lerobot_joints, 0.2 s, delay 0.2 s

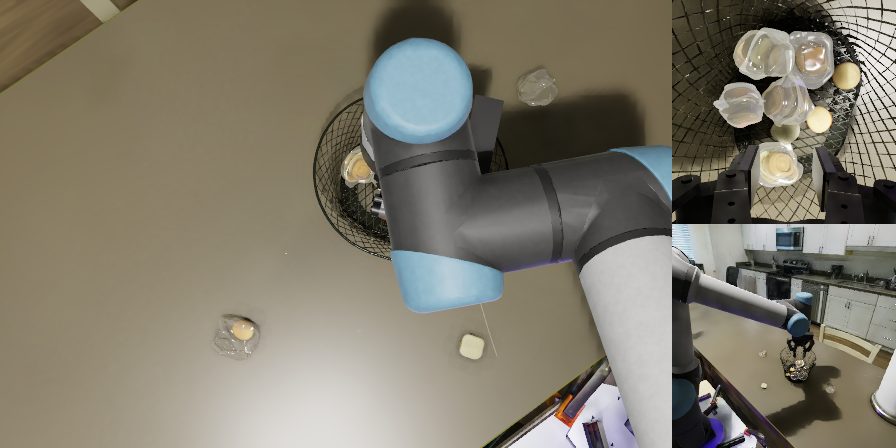R joints -205 -82 107 -115 -90 113, 521 -91 102, 0 0 -100, -68 74 0, 33. Camera 412 60 1004, 10 -7 -99, -57 -82 0
{"j1.pos": -204.5, "j2.pos": -82.3, "j3.pos": 107.3, "j4.pos": -114.8, "j5.pos": -90.0, "j6.pos": 113.0, "grip.pos": 39}

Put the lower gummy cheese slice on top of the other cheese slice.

{"j1.pos": -203.8, "j2.pos": -79.8, "j3.pos": 108.8, "j4.pos": -118.9, "j5.pos": -90.0, "j6.pos": 130.4, "grip.pos": 39}
